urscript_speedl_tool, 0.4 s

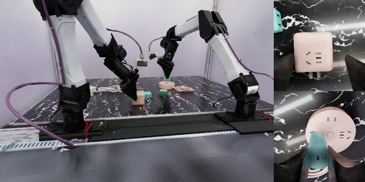R 184 199 961, -33 94 8, 24 0 97, 27. L -7 228 694, 73 68 3, 3 1 -100, 85. Camera 282, 0 30 95, 100 0 0

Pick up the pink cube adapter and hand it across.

speedl(in_tool([-0.002, -0.001, 0.001, 0.00, 0.00, 0.00]), a=5) # right
rq_move(255) # right
speedl(in_tool([-0.009, 0.000, 0.023, -0.01, -0.01, 0.00]), a=5) # left
rq_move(0) # left
